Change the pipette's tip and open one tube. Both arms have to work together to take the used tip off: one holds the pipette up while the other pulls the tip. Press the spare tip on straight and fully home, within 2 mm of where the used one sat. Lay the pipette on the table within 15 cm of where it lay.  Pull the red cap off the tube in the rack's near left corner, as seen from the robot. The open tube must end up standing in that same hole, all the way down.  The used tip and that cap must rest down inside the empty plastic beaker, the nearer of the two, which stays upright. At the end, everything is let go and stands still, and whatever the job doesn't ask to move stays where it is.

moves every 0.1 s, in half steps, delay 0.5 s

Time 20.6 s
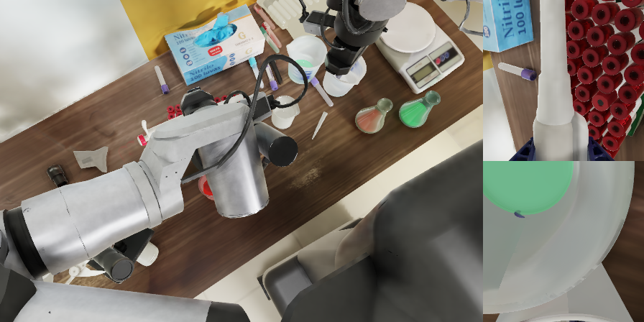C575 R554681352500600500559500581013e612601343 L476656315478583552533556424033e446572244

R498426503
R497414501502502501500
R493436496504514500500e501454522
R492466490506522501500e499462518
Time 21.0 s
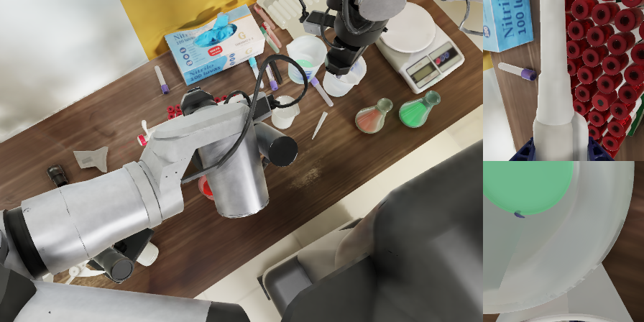C575 R554680351500600500559500581013e612601343 L476656315478583552533556424033e446572244

R494486483506532501500
R489492475508542502500
R485500466511554502500
R485504459510562503500e484500500
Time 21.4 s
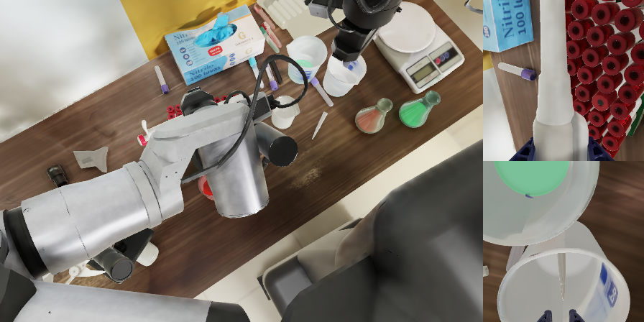C575 R553666351500600500561500579013e613596346 L476656315478583552533556424033e446572244

R485504454510564503505e480494502
R486502461513564501505
R485502459512562503505
R485504459512562503500
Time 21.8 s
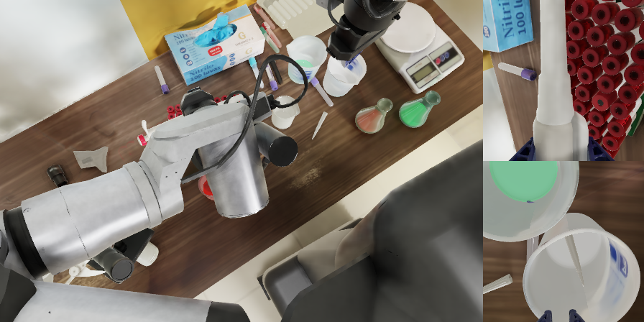C575 R551662348500600506582496558013e612592347 L476656315478583552533556424033e446572244

R486508457511556502500e459504495
R486508457509548501500e457494498
R488504472509534501500
R490506478506522501500
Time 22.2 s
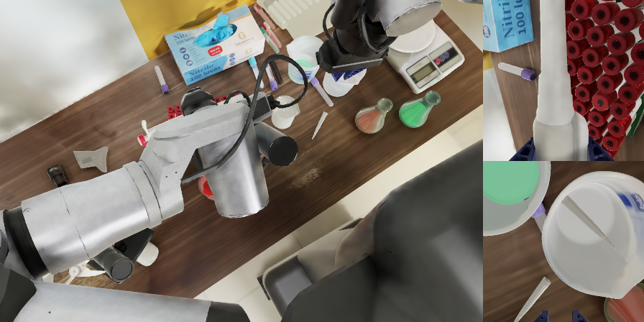C575 R548663340503599515599496511017e607594346 L476656315478583552533556424033e446572244

R486516464507524500500
R482526448511530497500e438500482
R484528449509518496500e436490486
R484522468509502496500
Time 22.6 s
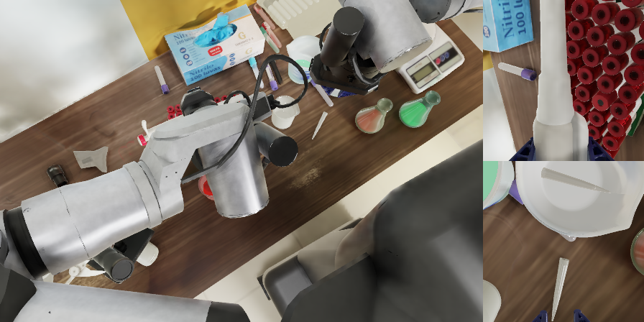C575 R545664331508598520596498471018e599596345 L476656315478583552533556424033e446572244

R492514482
R499506495
hold
hold
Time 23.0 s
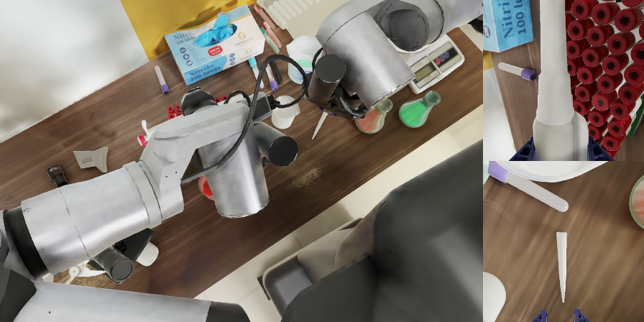C575 R542668323513596524589500453018e591598341 L476656315478583552533556424033e446572244

hold
R506520510
R512540519
R524564530
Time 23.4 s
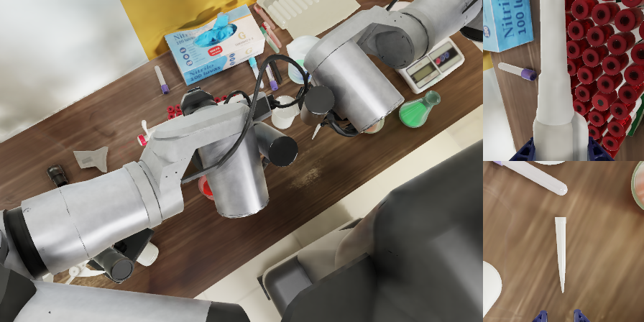C575 R540670320514595527588500453018e586598340 L476656315478583552533556424033e446572244

R525578536e524500510
R524568530e514494508
R518548525
R510538515
R510536511
R506520506
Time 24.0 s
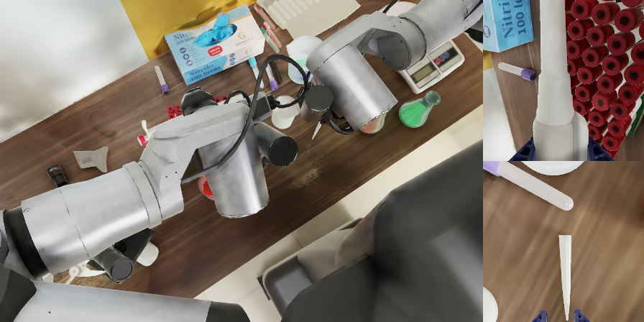C575 R542679324513595527589501454018e589600340 L476656315478583552533556424033e446572244

R503508499
hold
hold
hold
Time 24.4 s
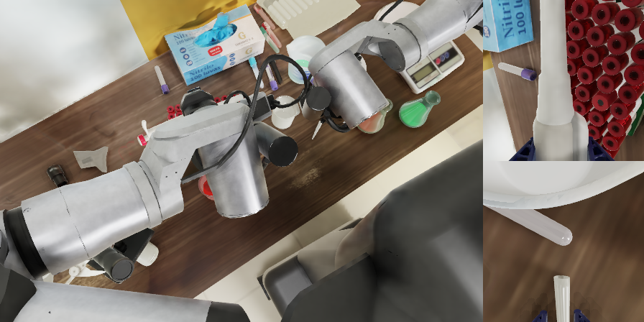C575 R545690329514595527588500453018e592600341 L476656315478583552533556424033e446572244

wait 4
R501500498500500500481
R500500500500500500481
R500500500500500500493
R500500500500500500494
R500498500500500500494
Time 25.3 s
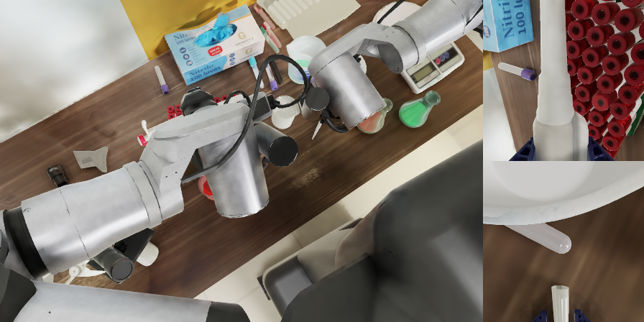C575 R546691329514595527588500453018e592601340 L476656315478583552533556424033e446572244

R500498500500500500494
R500476500
R500454500
R495446504502488501494
R497450505502476501494
R497462505502472501494
R497472505501472503494
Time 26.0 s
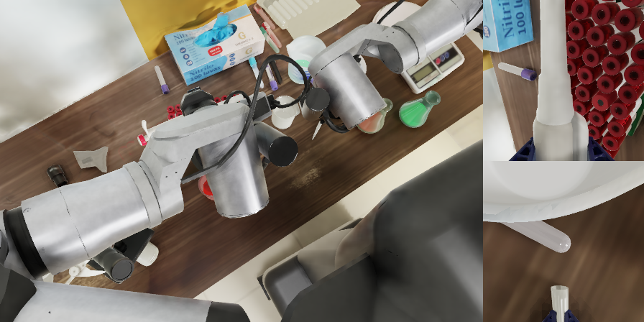C575 R546690329514595527588500453007e592600341 L476656315478583552533556424033e446572244

R499474506502458504494e511460520
R499470506503444502494e516454524
R500466507503436502494
R499466506502436504494
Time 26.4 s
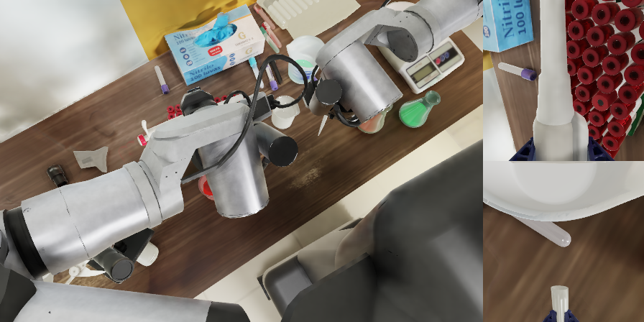C575 R546681329512595529593500463007e593595344 L476656315478583552533556424033e446572244

R500466507502434504494
R500466504502434504494
R499468506503438502494
R497470505503438502494e546470508
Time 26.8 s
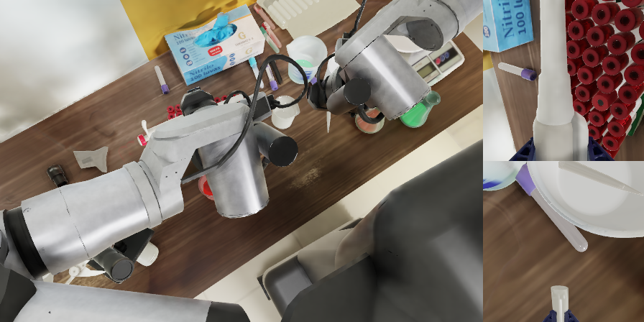C575 R545676330500595531600501497007e596588347 L476656315478583552533556424033e446572244

R493472505502442504494e547476507
R491476504501450503494
R490480506501458503494
R487482506502462504494
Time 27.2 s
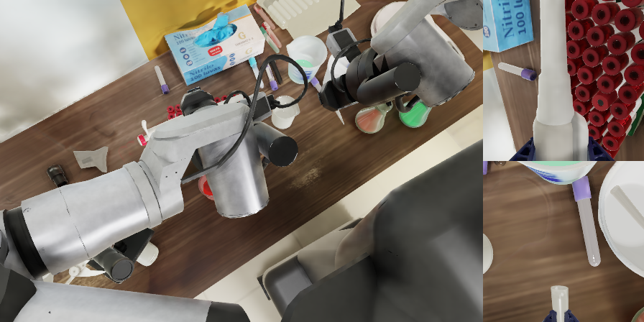C575 R545669331483594528590503544007e604579351 L476656315478583552533556424033e446572244

R474484505503448502494
R459482506503434502494
R438486515502434504494e487484502
R425492517502436504494e468496500
